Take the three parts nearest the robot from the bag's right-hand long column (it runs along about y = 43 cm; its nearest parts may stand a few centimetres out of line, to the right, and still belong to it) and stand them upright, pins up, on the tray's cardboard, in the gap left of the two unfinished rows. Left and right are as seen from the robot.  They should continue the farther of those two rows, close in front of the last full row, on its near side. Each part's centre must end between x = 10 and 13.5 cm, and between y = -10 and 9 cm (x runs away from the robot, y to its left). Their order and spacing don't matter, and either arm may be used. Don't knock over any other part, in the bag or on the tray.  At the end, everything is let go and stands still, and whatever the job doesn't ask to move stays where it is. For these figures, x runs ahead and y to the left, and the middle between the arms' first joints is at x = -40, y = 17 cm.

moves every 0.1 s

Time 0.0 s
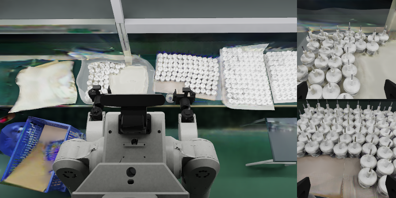C570 R555793373500541591600500500089e549775214 L427787377497537593600502503089e436777218

R500499498 L501501494495500500460
R504499496 L505501489490501499460
R505497490 L505500483485501499460
R506496486 L505500480483501499472
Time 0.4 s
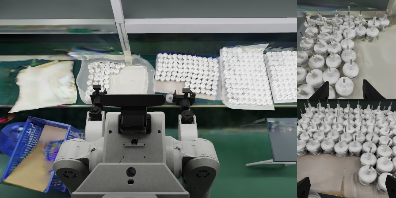C570 R555792370500541591600500500089e549774212 L427789372497553585600502502034e435777218

R507495481 L505500480483501498488e490501503
R508494479 L505500482484501498500e460499504
R508494479 L504499486487502500500
R507495482 L504500487488503500500e383481517
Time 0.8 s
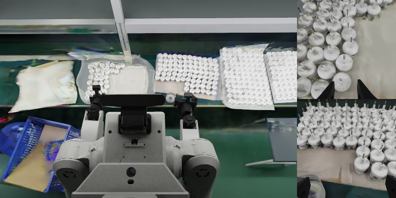C570 R557789363500541591600500500089e549770205 L427790366498566575600500503026e423776219

R506496486 L503501486487503501500e383477522
R504498492 L503501487488503501500e397477522
R504498494 L503504487489503501500e413478521
R505498494 L503506488490503501500e428480519
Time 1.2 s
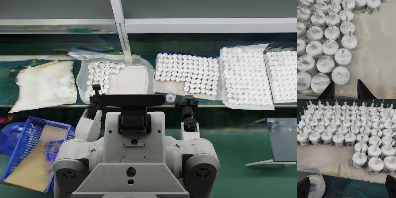C570 R557788359500542591600500500089e549767201 L428790363499572569600499502026e403772223

R505497493 L502506490491502501500e443482517
R505498493 L502505493493502501500e458486515
R504499495 L502501498497502501500e471489512
R504498496 L501500502
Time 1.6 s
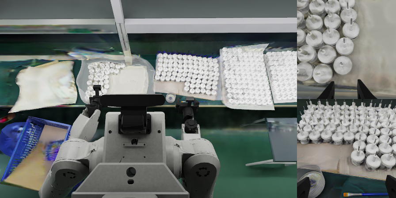C570 R558787356500542591600500500089e549766199 L427792361498577564600502500026e387767227

R504498495 L504503502
R504498497 L505503501e488494505
R504500499 L504501501e488495504
R503500500 L502499501
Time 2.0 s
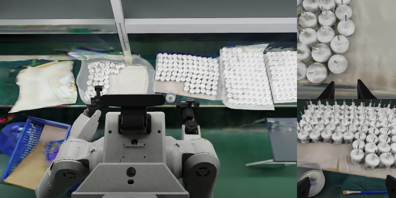C570 R558787355500542591600500500089e549765197 L428794361500578563600501499026e384766229

R503500500 L501498502
R503500501 L503499501
R503500501 L503499501
L503499500
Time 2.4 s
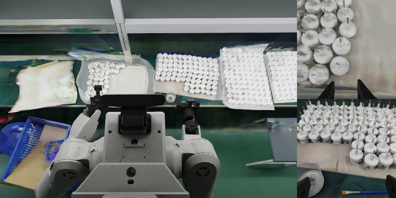C570 R559787355501541591600500499089e549765197 L428793361500577564600501499026e383766229

L502499500
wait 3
L495505505
L489510510
L491516514e478491516
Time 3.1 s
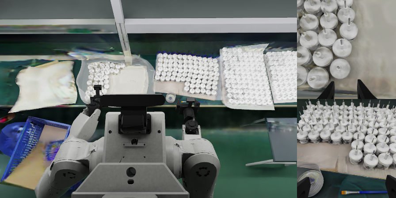C570 R559787355501541591600500499089e550765197 L427796364500577564600500500026e383765231

L494517514501500501500e477491519
L496515513
L496513512
L499511509
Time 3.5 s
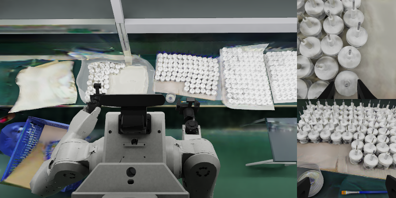C570 R559787355501541591600500499089e550765197 L425802368499576564600501500026e377763236

L501508507e488495513
L500505504500500500491e485492511
L498503502500501500491
L495500502501500501478
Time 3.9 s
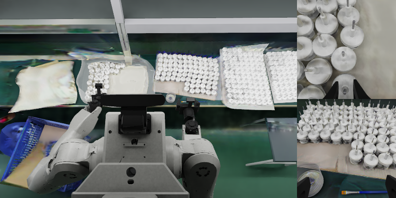C570 R559787355501541591600500499089e550765197 L426804369500576564600500499012e374762239

L498500501500500501483
L499500500499500501493
L500500500500500500493
L500500500500500500493
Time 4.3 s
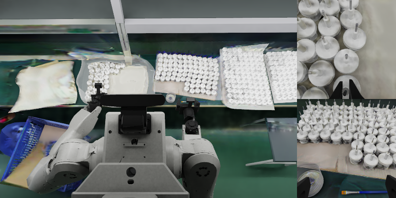C570 R559787355501541591600500499089e550765197 L426804370500576565600501500008e374762239

L503493496
L505484494
L511469495500503499493e491495505
L513459498500506500493e485491513
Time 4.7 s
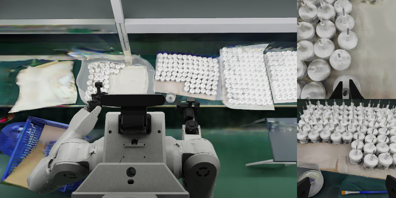C570 R559787355501541591600500499089e550765197 L429796368502577564600499498008e373762240

L508472500500505501493
L500487504
L498499501
L499502499
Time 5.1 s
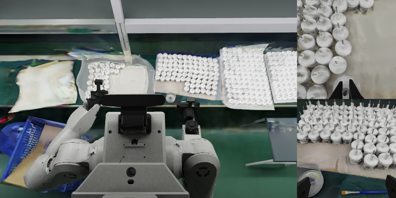C570 R559787355501541591600500499089e550765197 L429790369503576565600500495008e371760243

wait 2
L511501501500502500493
L523501502500504500493
L533500505500506499493e503506521
L534495510501506499493e502506527
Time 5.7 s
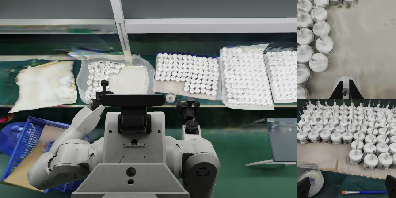C570 R559787355501541591600500499089e550765197 L440792368508577563599499488008e373763247

L534493512502507500493
L533494512502506501493
L534496511502506500493
L538497509501506499493e511509528
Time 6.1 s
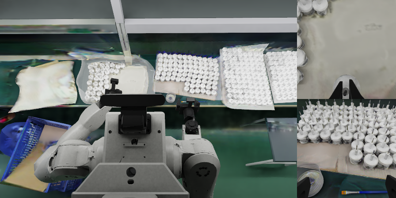C570 R559787355501541591600500499089e550765197 L454792371513577563598500480008e377767256

L537497510501507500493e509507531
L534494512501506500493
L532493514502505500493
L537495512501506499493e514507530
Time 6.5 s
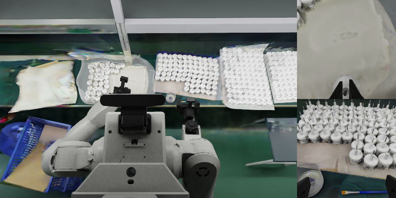C570 R559787355501541591600500499089e550765197 L467792374518577561596501471008e382770266

L538498509500507499493e510503532
L535495513501507500493
L532494516502506501493
L536494513502506500493
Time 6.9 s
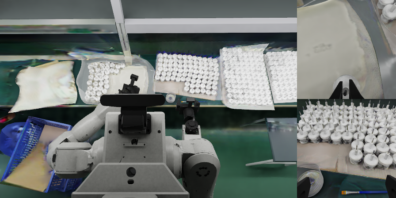C570 R559787355501541591600500499089e550765197 L481792377523577559593501462008e388772277

L539496509501506499493e514501532
L538497510501506499493e511498536
L535494514501506499493
L531492518502505500493
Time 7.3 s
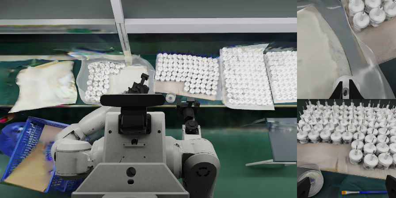C570 R559787355501541591600500499089e550765197 L495793380528577557589501454008e394773288

L537494513501507499493
L540497509500508499493e514493536
L537497510501507500493e512490539
L536494515502506500493
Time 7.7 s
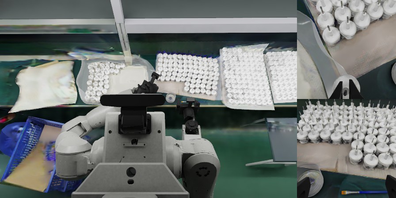C570 R559787355501541591600500499089e550765197 L511794381534578552583500445008e400772299

L533492517502505500493
L538494513501506499493e518489536
L541496509500507499493e516485539
L539495511501507499493
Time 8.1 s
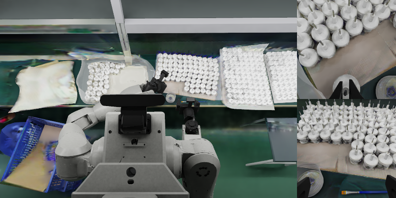C570 R559787355501541591600500499089e550765197 L525794384539578549578500438008e407768311

L535494517502505500493
L537496515502504499493e522486532
L538500509501504499493e521483533
L531506509
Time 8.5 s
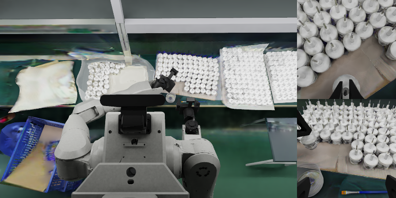C570 R559787355501541591600500499089e550765197 L539795388542578547574500433007e415764322

L522508512
L516510508
L510512502e503490514
L506512501e498487515
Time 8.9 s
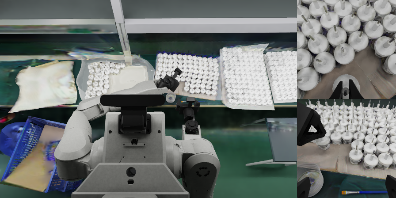C570 R559787355501541591600500499089e550765197 L545801389543577547574500433007e420763325

L501507506
L498502511
L499503506
L500505503e497492509
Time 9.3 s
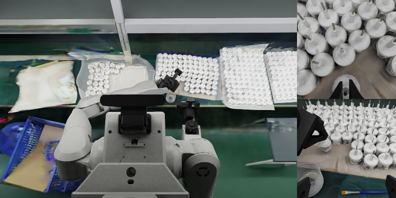C570 R559787355501541591600500499089e550765197 L545803391542577548575500433007e420761328

L501506502e497491510
L500505503
L498502506
L499501504
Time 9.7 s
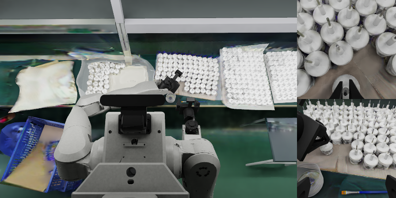C570 R559787355501541591600500499089e550765197 L546805390543577548574500433007e420759330

L499500503
L499500503
L499499503
L499499503
L499499502
L499499502
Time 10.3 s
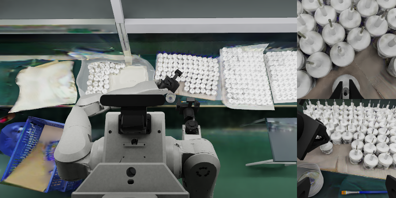C570 R559787355501541591600500499089e550765197 L546805391543577548574500433007e420759330

hold
hold
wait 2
L500500500500500500520
L500500500500500500520
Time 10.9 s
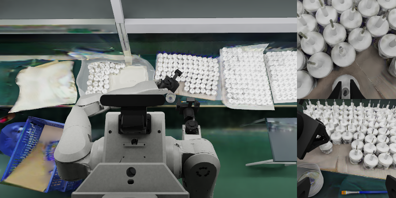C570 R559787355501541591600500499089e550765197 L545805391542577548575501433017e420759330

L500500500500500500516
hold
hold
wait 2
L497490496
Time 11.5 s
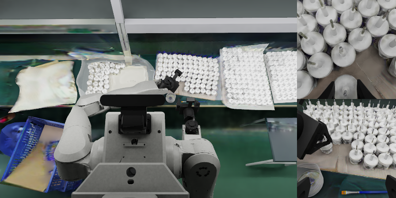C570 R559787355501541591600500499089e550765197 L545805391543577548575501433026e419759330

L494479493
L488473490
L484472490
L473483490e471490501
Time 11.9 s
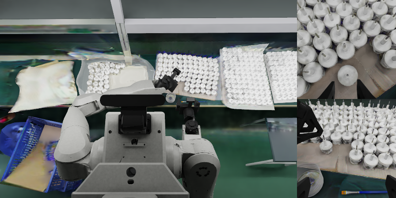C570 R559787355501541591600500499089e550765197 L541794388544576548574500433026e413757330

L465492491499498500500e465490498
L461496495500496501500
L460499496500494501500
L462501493499493500500
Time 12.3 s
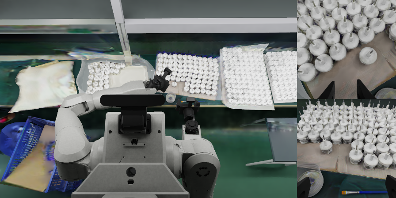C570 R559787355501541591600500499089e550765197 L526791387540576551578501438026e401754327

L464504490498494500500
L463505491499493500500
L461504492499492500500
L462503492499493500500
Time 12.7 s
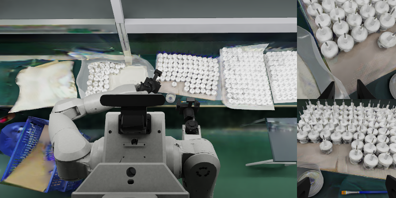C570 R559787355501541591600500499089e550765197 L512792384535576555584500446026e390754320

L462503491499493501500
L461503492499492501500
L463503491499493500500
L463504491499493500500
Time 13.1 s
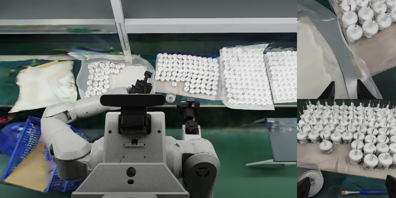C570 R559787355501541591600500499089e550765197 L498792382529576558589501454026e380752313

L461503492499493500500
L462503492499493500500
L462503492499493501500e478499472
L461503491499492501500e479499470
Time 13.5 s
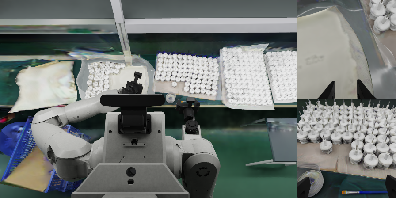C570 R559787355501541591600500499089e550765197 L483790381523575561593500464026e371750305

L463506488498493500500
L463507487498493500500
L461504490499492501500
L462502492499493501500e483497468
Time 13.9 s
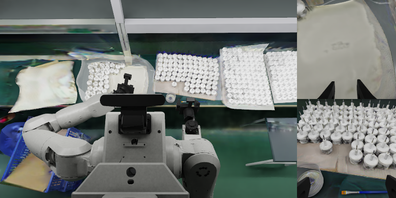C570 R559787355501541591600500499089e550765197 L468790379518575563596500474026e363747295

L463506489498493501500
L464508486498493501500
L464506488499493501500
L463504490499493500500
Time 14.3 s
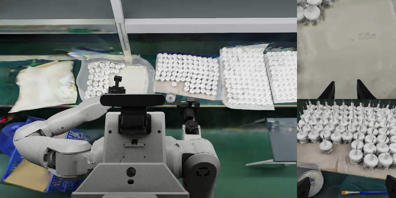C570 R559787355501541591600500499089e550765197 L454792375511576564599500483026e356743285

L462503491499493500500
L461502491499492501500
L463503490498493501500e483482480
L478503492498496500500e491490485
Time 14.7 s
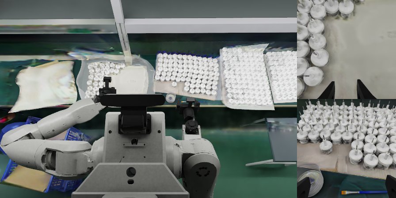C570 R559787355501541591600500499089e550765197 L439791374504576565600501493026e349736279

L481505492499496500500
L482506492499496500500
L481504493499497500500
L485504495
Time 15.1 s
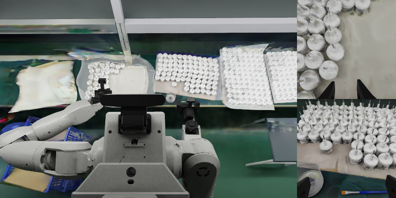C570 R559787355501541591600500499089e550765197 L433792372501576565600501498026e346732275

L487503499499498500500
L490505499
L492505499
L492505499
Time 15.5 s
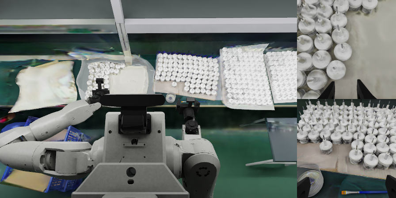C570 R559787355501541591600500499089e550765197 L430793372501576565600500499026e344729274

L491505500
L491505500
L492505500
L494503499
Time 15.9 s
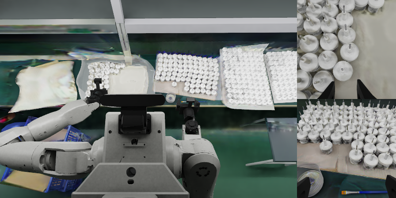C570 R559787355501541591600500499089e550765197 L427794373500576565600500499026e343727274

L497502499
L499502499e501504497
L500502498
L501504496
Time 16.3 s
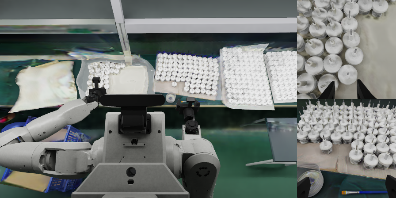C570 R559787355501541591600500499089e550765197 L425793374500576565600500500026e343727273

L502504496
L501501499
hold
hold
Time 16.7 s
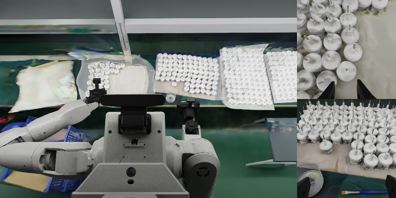C570 R559787355501541591600500499089e550765197 L426794373500576565600500499026e343727273

hold
hold
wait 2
L501507507500499500500
L503515513
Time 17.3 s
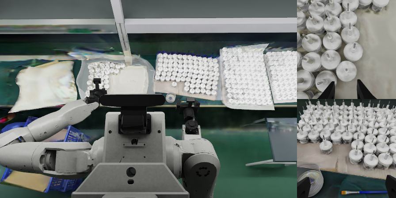C570 R559787355501541591600500499089e550765197 L426796374499577564600501500026e344728273

L503519515
L503517513501499500500
L501514509
L501511507
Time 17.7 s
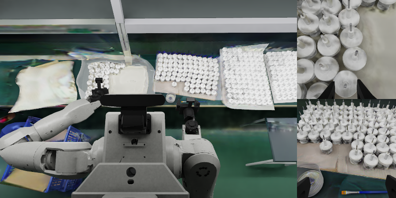C570 R559787355501541591600500499089e550765197 L426803378498577564600501501026e347734274

L501506505500500500491
L500502503501500500491
L501500502501501500478
L501500501500500500484e502503497
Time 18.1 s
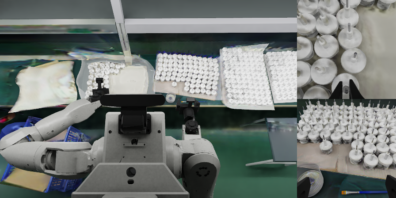C570 R559787355501541591600500499089e550765197 L426804379499577564600501501008e348736274

L499500501500500500493e502503497
L500500500500500500493
L500501499500500500493
L503492497
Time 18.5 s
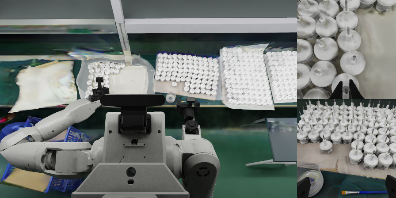C570 R559787355501541591600500499089e550765197 L427804379499576565600501501008e348736274

L505483495
L510469495500503500493
L512458498500507500493
L506470502501505500493
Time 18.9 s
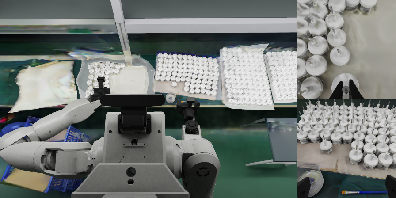C570 R559787355501541591600500499089e550765197 L431794376503577563600500495008e347734274

L500485505e499498500
L497498502e502503498
L500503498
L501503498
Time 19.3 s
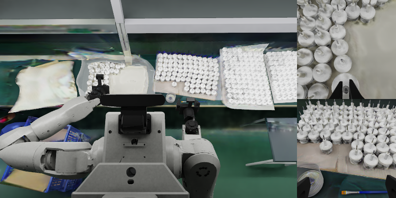C570 R559787355501541591600500499089e550765197 L430791378503576565600501495008e346732275

hold
hold
hold
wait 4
L512499501500502500493
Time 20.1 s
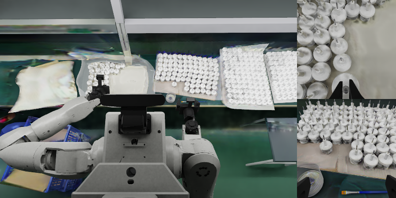C570 R559787355501541591600500499089e550765197 L431791377503576564600501495008e347734275

L524499502500504500493
L535498505500506499493
L538497506501507499493
L538495508501507500493
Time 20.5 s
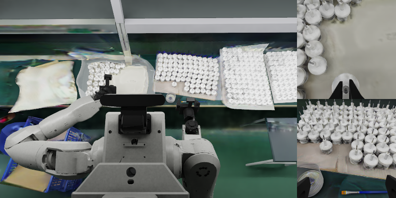C570 R559787355501541591600500499089e550765197 L443792378508577563599501486008e353742278

L539496507501507500493e525529510
L539496507501507499493e526529509
L540498505500507498493
L539499505500508499493
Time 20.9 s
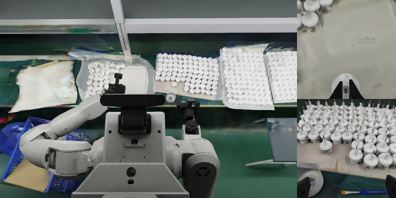C570 R559787355501541591600500499089e550765197 L458792379515577562597501476008e362752283

L538497507501508499493
L537494509501507499493
L539495508501507499493
L538496509501507499493
